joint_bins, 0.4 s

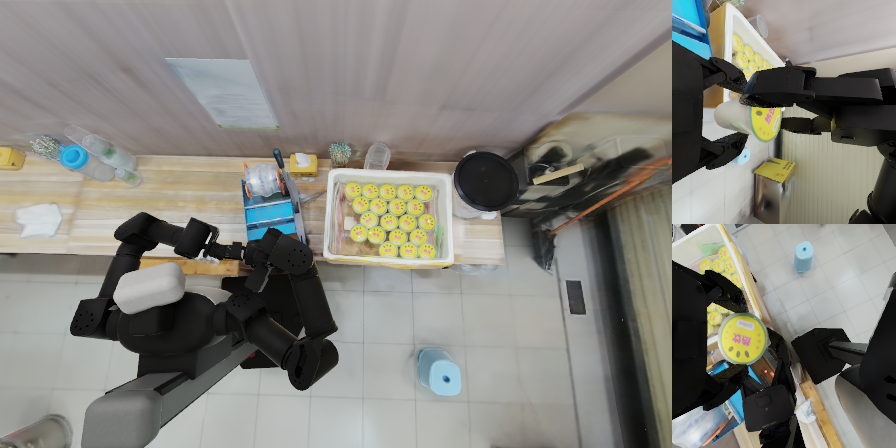R joints -48 -130 22 -127 -42 -44 95, 198 -354 507, 0 -1 -100, 49 87 0, 85. L joints -79 1 -72 -113 88 40 17, 197 -361 472, -9 -95 -31, -100 10 -1, 68. Camera 90 -529 1456, 22 0 -98, -5 -100 -1

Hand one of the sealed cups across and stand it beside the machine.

141 110 123 136 122 112 118 255 128 128 127 128 128 127 128 145
